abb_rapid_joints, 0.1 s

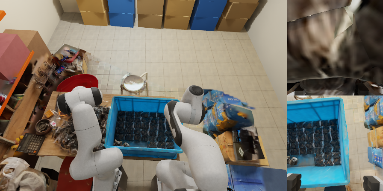R joints -1 -39 -1 -160 1 120 46, 323 -217 479, 0 2 -100, -5 -100 -2, 78. L joints 23 51 7 -132 -96 148 68, 304 383 36, 21 -39 -90, 96 24 13, 56. Camera -123 -11 1382, 53 3 -85, 11 -99 3
T_ROB_R: MoveAbsJ [-0.7,-39.3,-1.0,-159.6,0.7,120.0,45.9], vmax, fine, tool0;
T_ROB_R: g_MoveTo 78.0;
T_ROB_L: MoveAbsJ [23.3,51.2,7.1,-132.1,-96.1,148.2,67.6], vmax, fine, tool0;
T_ROB_L: g_MoveTo 55.9;

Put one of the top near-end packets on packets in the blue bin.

T_ROB_L: MoveAbsJ [23.3,51.0,7.1,-132.5,-96.5,148.2,67.9], vmax, fine, tool0;
T_ROB_L: g_MoveTo 46.1;
